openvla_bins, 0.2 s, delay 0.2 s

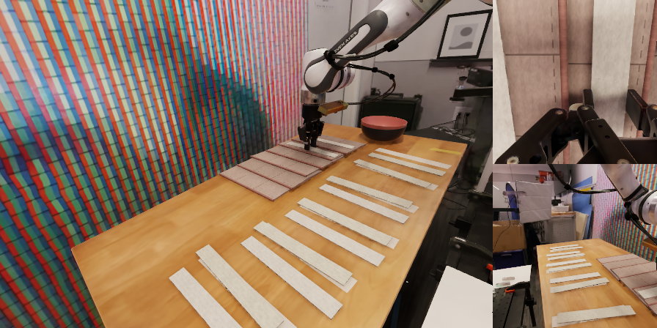R 253 -72 951, 5 92 40, -76 29 -58, 33. Camera 396, -9 -90 -43

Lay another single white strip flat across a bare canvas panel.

128 126 127 128 128 128 151
